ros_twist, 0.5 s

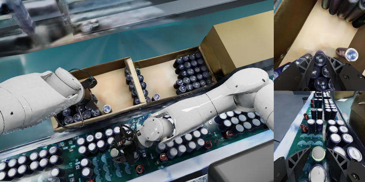R 230 187 54, -1 74 -67, 100 0 0, 46. L 452 218 167, 29 -18 -94, -84 -51 -16, 35. Camera 98 129 834, 44 -14 -89, -31 -95 0

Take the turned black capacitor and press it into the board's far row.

right_twist: {linear: {x: 0.000, y: -0.013, z: 0.188}, angular: {x: 0.33, y: 0.21, z: -0.14}}
right_gripper: {position: 0.052}
left_twist: {linear: {x: -0.023, y: 0.000, z: 0.111}, angular: {x: 0.00, y: 0.00, z: 0.00}}
left_gripper: {position: 0.000}
